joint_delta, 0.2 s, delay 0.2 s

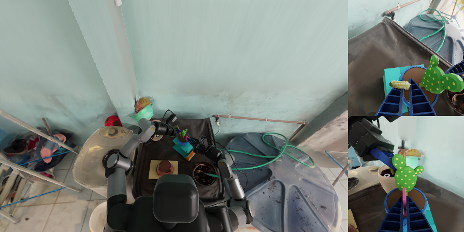R joints -20 -44 -7 -118 94 -48 59, 485 -123 220, 65 75 -12, 76 -65 3, 4. L joints -81 39 -33 -73 -93 -67 -87, 544 -54 231, 33 -75 -58, -77 -56 29, 8. Camera -51 -15 1063, 67 0 -75, 2 -100 1

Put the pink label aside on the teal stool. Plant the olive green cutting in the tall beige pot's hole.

R499499500501500500500496 L469504465458441487461492
